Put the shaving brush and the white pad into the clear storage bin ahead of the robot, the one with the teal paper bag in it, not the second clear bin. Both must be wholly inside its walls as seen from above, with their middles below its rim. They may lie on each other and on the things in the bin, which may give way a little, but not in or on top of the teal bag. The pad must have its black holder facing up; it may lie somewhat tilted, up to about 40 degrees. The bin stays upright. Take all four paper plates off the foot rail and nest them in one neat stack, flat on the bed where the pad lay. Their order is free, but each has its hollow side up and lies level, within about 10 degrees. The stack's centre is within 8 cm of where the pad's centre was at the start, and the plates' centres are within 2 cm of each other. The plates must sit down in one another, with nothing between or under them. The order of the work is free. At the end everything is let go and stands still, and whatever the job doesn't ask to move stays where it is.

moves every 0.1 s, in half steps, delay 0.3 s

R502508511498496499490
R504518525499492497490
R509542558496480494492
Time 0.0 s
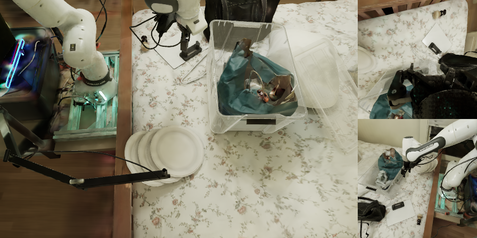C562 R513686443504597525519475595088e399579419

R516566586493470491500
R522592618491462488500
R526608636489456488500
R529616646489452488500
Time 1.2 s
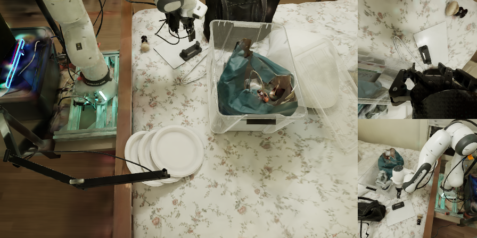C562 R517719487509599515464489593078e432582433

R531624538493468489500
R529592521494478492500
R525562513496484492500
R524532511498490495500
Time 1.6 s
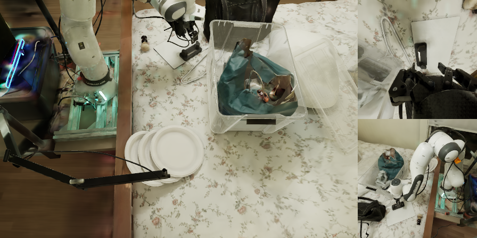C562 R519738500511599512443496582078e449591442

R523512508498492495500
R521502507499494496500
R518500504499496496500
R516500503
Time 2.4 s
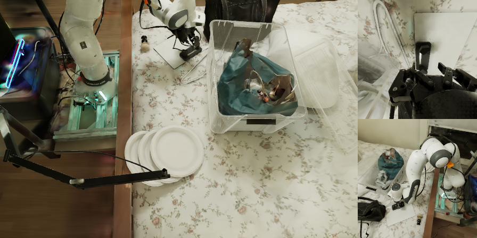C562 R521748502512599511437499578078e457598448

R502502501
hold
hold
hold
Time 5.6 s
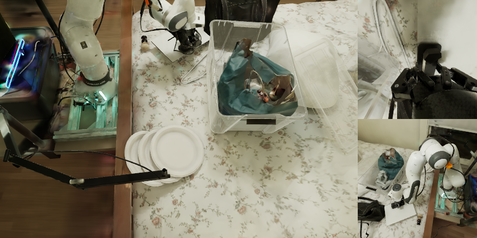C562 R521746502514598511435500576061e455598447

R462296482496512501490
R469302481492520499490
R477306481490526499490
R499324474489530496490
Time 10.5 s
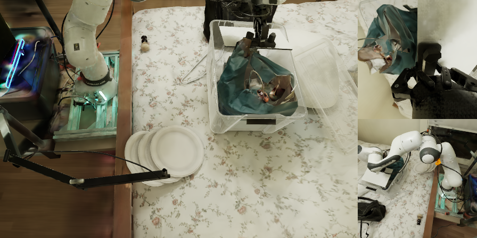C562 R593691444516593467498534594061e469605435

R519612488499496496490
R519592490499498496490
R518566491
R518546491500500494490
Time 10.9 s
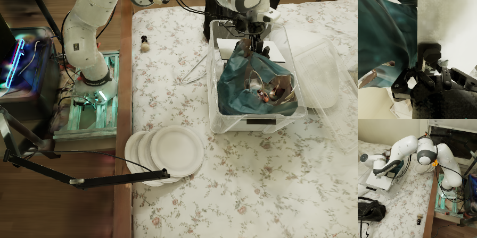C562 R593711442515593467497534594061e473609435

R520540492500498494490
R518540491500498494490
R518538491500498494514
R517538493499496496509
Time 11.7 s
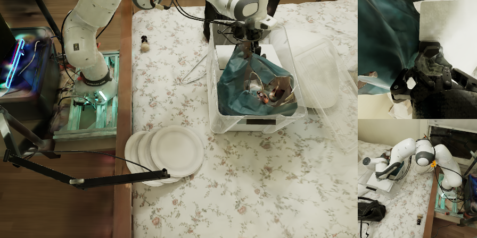C562 R593717442516593467498534594069e475612435

R510522491
R510508491
R504476499
R499444508
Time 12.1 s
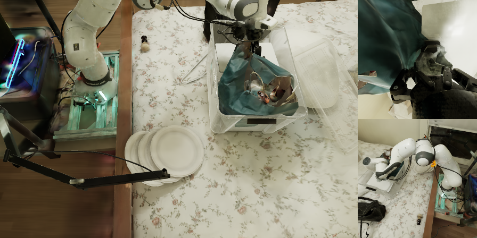C562 R594717442517593467498534594070e475611435

R476402526500508500500
R452372540501520504500
R416376559502532507500
R389392573504540508500
R362438585506542508500
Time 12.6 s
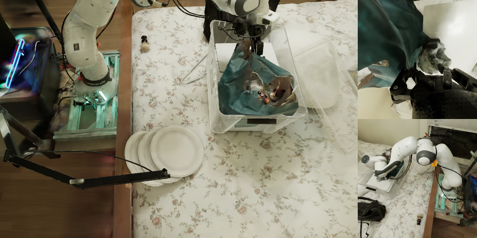C562 R594708443518592466500534594070e472609436

R340476588506544508500
R323504586505546510500
R315512586505546510500
R311510584505546510500
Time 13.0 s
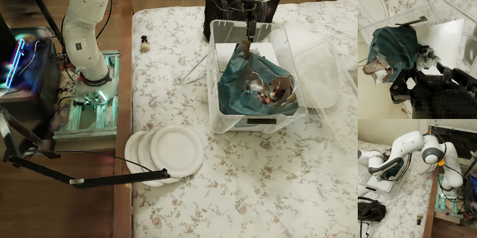C562 R581691453511593464516534593070e464600438

R312506582505546510500
R312508582506546508500
R315510581506546508500
R319522581504546508488
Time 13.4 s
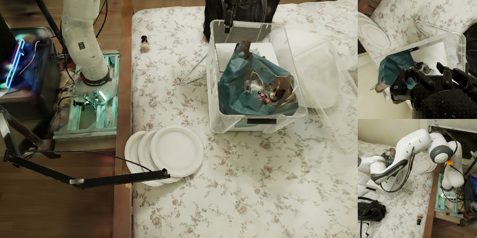C562 R558691467500594465535533588070e454594441

R322532579503548510488
R328550579503548510491
R332562581503548510500
R338572581506546508500
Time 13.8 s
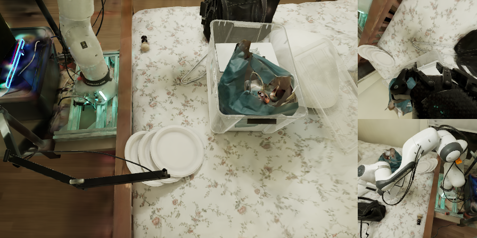C562 R534692481491594467553532578063e445589441

R344578583506546506500
R347582584506546506500
R347582584506548506500
R349582585504548506500
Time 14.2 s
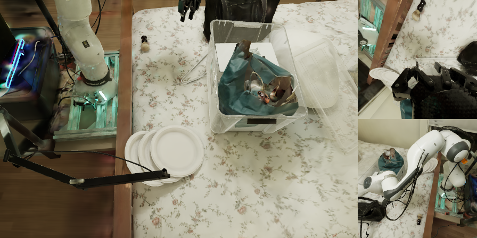C562 R510701494481594471568534565058e440587443

R351582586504548506500
R356588583504548506500
R362596579504548508500
R377610561504548508500
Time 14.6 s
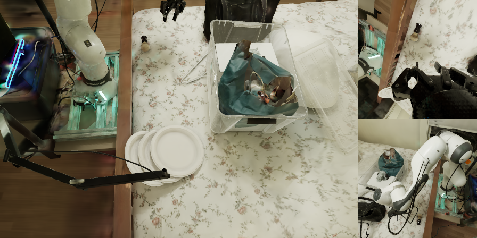C562 R489712507474594478580534549058e437587445

R393622545504546508500
R417618526504540508500
R436610514502536507500
R458584506502528507500
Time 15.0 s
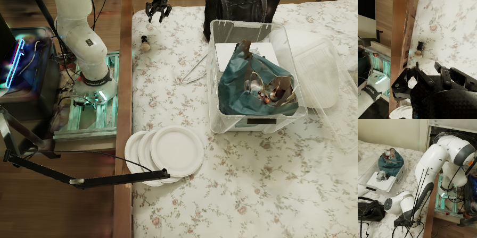C562 R469725518468594486589534531058e436588449

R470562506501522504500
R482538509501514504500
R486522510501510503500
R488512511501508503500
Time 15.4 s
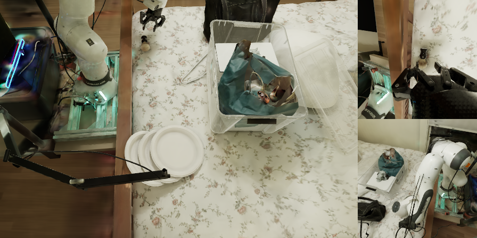C562 R460740519465593492591536518058e440591454

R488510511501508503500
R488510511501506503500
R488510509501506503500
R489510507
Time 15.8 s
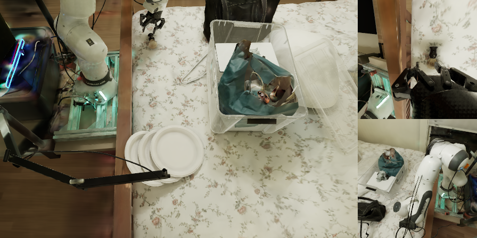C562 R460742519464593493592536516058e441592455

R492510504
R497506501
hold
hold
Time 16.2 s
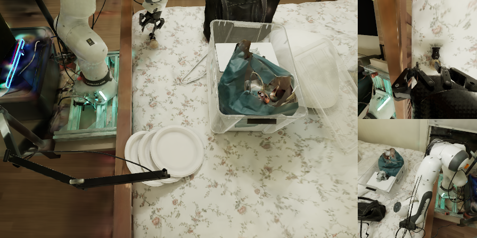C562 R459743520463593494592537514058e441593456

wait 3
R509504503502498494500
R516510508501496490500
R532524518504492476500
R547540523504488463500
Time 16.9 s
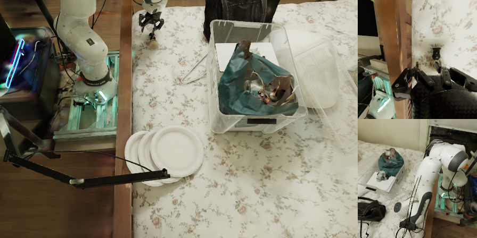C562 R458743520463593495592537514058e441593457

R540562518504488465500
R526580511502488471500
R510588501500492483500
R501592496497494490500
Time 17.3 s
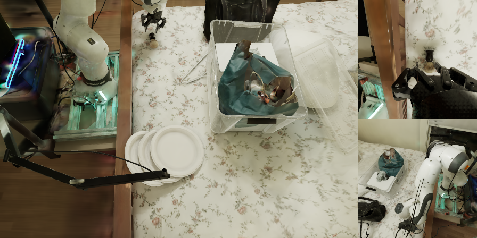C562 R464746524475597497595525516058e441594459

R499574496498496495500
R501556498
R505532504499496497460
R508516507499496497460
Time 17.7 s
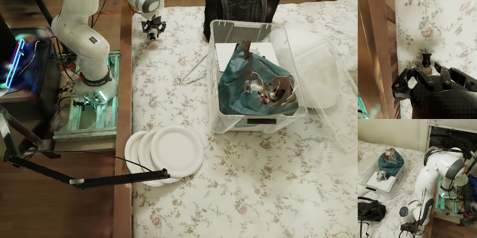C562 R464758524483599498597517519058e442599465

R508506507499496497460
R503502503498494499460
R499504504498494499464
R499504502498494499464
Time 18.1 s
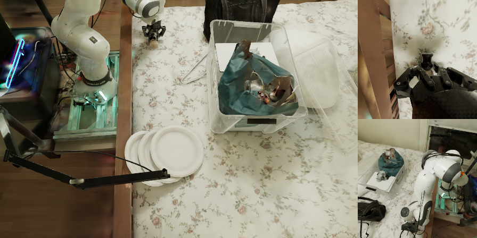C562 R465763524484599498597516518041e444603468

R499504502498494499464
R499504502
R499492502
R501478503
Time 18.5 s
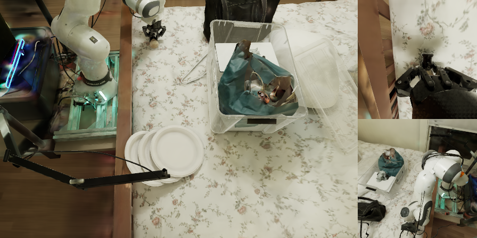C562 R465762524484599498597516518036e444602468

R508440503
R513402500
R532368482496496499490
R549346464494496498490
R571346438493498495490
R585356415492498493490
R595368398490498492490
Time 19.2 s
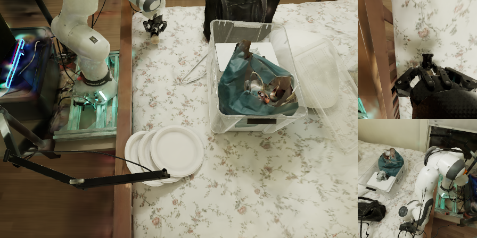C562 R468753525485599498597515518036e441597463

R598376390490498492490
R600380391490498492490
R598380395488498492490
R597380398488498492490
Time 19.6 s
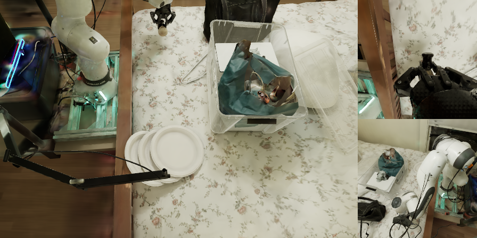C562 R482732517488599496598512515036e435588451

R600378402488498492490
R603380405488498492490
R606382404488498492490
R612392406488498492490
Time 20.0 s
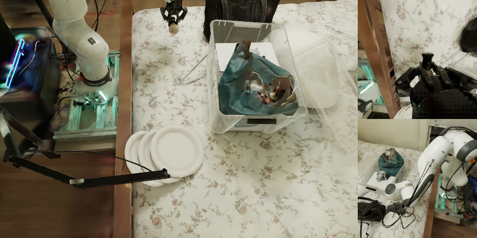C562 R498716503493600493599508512036e431583440

R617402408488498492490
R627418411487498493490
R632432413486500493490
R644454417486500493490
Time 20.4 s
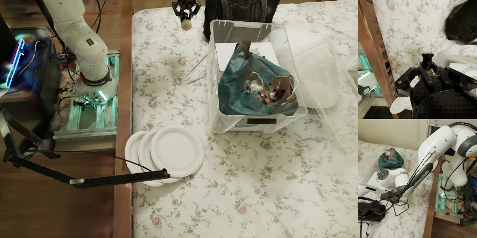C562 R514700491497600491599503510036e429581434

R653472420485500495490
R663490424483500494490
R671500424482500496490
R676504426482500496490
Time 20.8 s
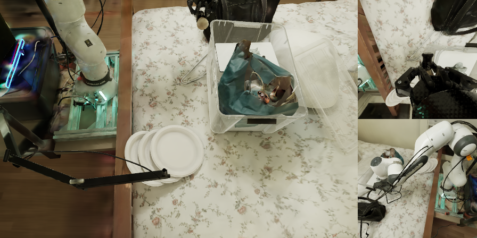C562 R533690480503599489600498507036e432582433

R678504427482500496490
R673514429484500497490
R666526433486500497490
R650548442487498500490
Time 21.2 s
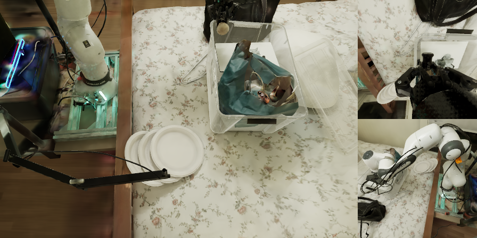C562 R556689470507599485600493504036e444588438

R634566452489498502490
R608574464492498504490
R588572474496498505490
R564554482
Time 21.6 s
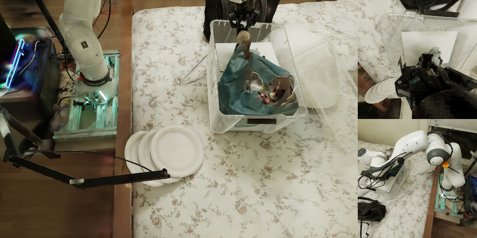C562 R578693461511597480599490503036e458598442

R549534488
R532512492
R522500493
R513494494
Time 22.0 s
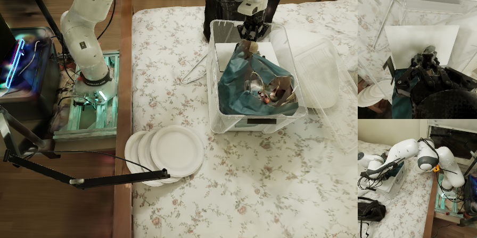C562 R589705457510597478600491503036e469608445

R509492493
R506494489
R504496489
R503498491
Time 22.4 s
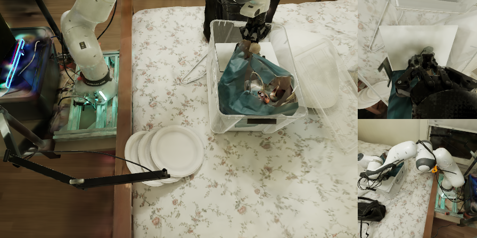C562 R592706457511597478599490503036e471611445

R502500494
hold
hold
hold
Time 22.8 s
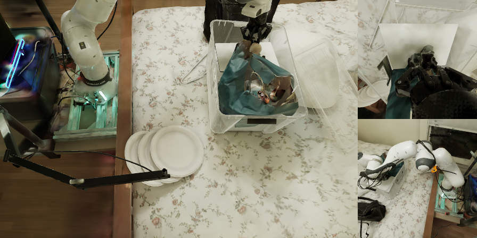C562 R592705456509597478600491504036e472612445

hold
hold
hold
hold
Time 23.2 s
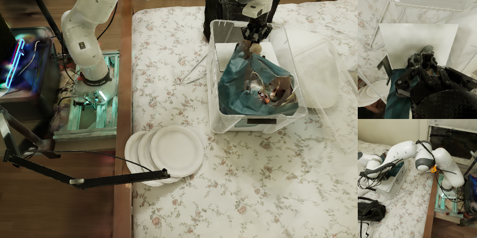C562 R593706456509597478600492505036e473612444

R498510499
R498522499
R497552501
R499578502499502497490
R501590504
R501592504499504496490
R501570504500504494490
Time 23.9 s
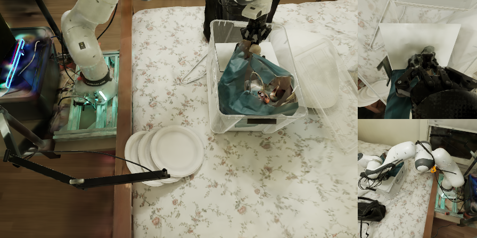C562 R592709456508597478600493505036e473613445

R501548504500504494490
R501524504502504494490
R499508504502504494490
R499504504502504494516
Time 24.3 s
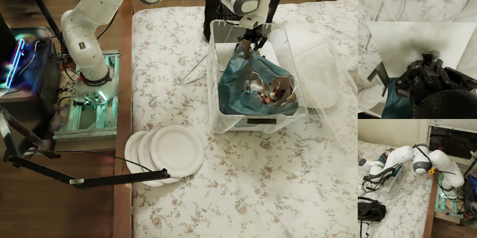C562 R592722456507597477600494505036e476618446

R499504504502502494516
R499504504502502494516
R499504504501502496510
R495488502
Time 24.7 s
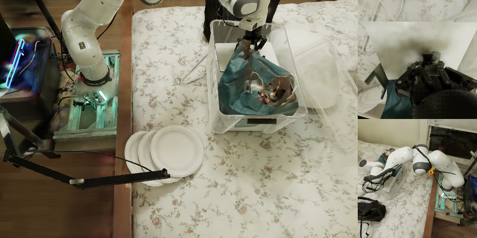C562 R592723456508597477600493504039e476619446

R493472502
R487430500497498501500
R481392500495494507500
R457358496489482519500
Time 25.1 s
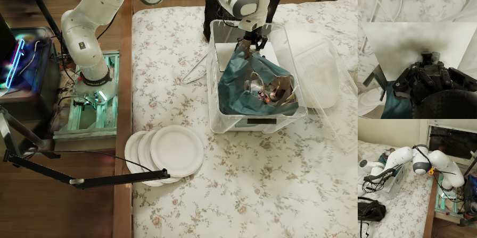C562 R593723457509597478600492504052e476618446

R440336490482472532500
R410354479478462539478
R389380467475458542478
R359426455473454546481
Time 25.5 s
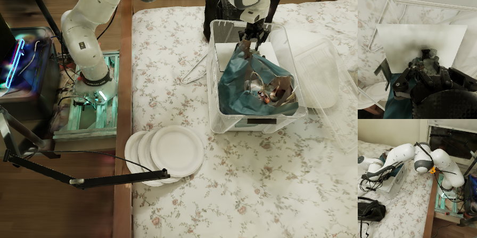C562 R590711457506597477600496507052e473614446

R337456445471454547491
R319474436473452548500
R308478432473452548500
R301474432473452548500
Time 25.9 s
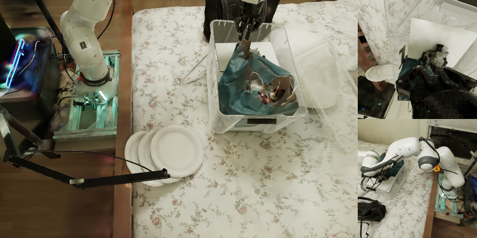C562 R575694455491594468595518525030e467606445

R297470431475452548500
R307472428475450546500
R317478423475450546500
R340498412475450546500
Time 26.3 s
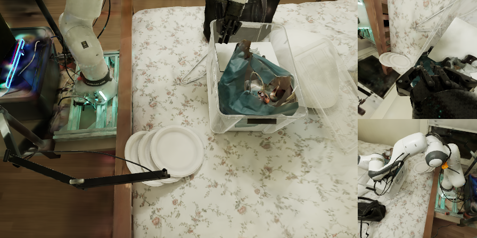C562 R550693448477586454580543541030e457597444

R362518405475452546500
R396546391475452546500
R422568384473452546500
R452592377475450546500
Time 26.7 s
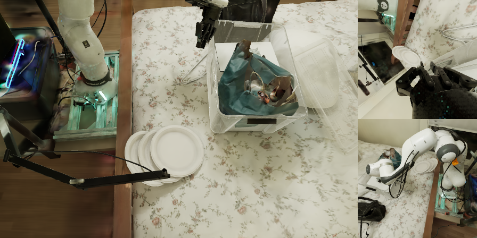C562 R525693439470574439557565551030e447589440

R474612374476450545500
R489624369477450547500
R496630367475452546500
R500632368475452548500
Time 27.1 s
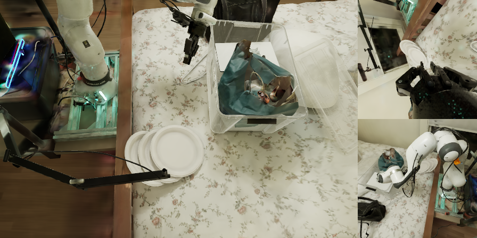C562 R511704424470559425528581552030e446589440

R503632372475452548500
R506626379478458545500
R508622386480462540500
R513602403486472527500
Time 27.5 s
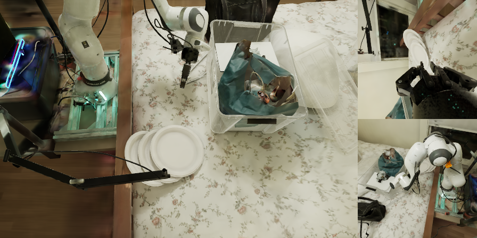C562 R508724406477544413497589545030e456597444

R515586416490480518500
R521560440495488509500
R528540457495490502500
R533520473496492499500
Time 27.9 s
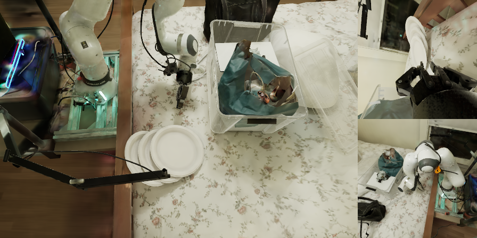C562 R504742390484533407474590536030e468609448

R531508483496492499500
R529502489497494497500
R529500489497494497500
R527500488497494497500
